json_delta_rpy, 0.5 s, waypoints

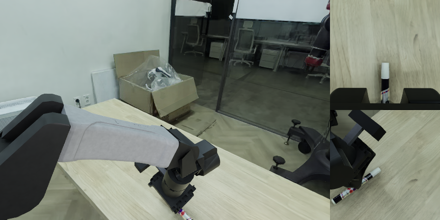R 530 -147 28, 27 35 -89, 96 -15 23, 12. Camera 218 -334 502, 70 56 -44, 64 -77 4

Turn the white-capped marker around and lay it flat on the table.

{"arm": {"position": {"x": 5.4, "y": 6.3, "z": 2.8}, "rotation": {"roll": 0.3, "pitch": -4.0, "yaw": 9.2}, "grip": 0.00}}
